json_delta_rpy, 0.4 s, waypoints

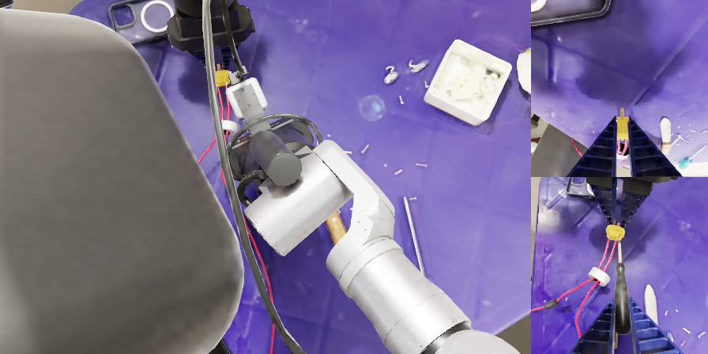R 242 107 109, 2 54 -84, 100 -4 0, 18. L 244 236 65, -10 -29 -95, 95 -31 0, 14. Camera 154 -84 1028, 7 14 -99, 88 -47 0

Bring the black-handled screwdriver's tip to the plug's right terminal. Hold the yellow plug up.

{"right": {"position": {"x": -3.5, "y": -81.5, "z": 14.6}, "rotation": {"roll": 1.8, "pitch": -0.6, "yaw": -1.6}, "grip": 0.00}, "left": {"position": {"x": -0.2, "y": 0.1, "z": -0.1}, "grip": 0.00}}
